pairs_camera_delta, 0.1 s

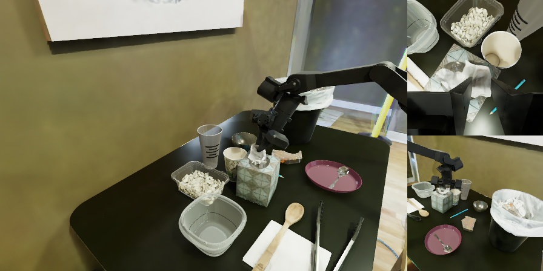R 188 39 731, -43 81 40, 1 -44 90, 22. Camera 545, -3 -89 -46

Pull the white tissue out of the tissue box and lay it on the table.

position x=+3 y=-36 z=-22 rotation rx=+1.8 ry=-1.2 rz=+2.1 grip=-22
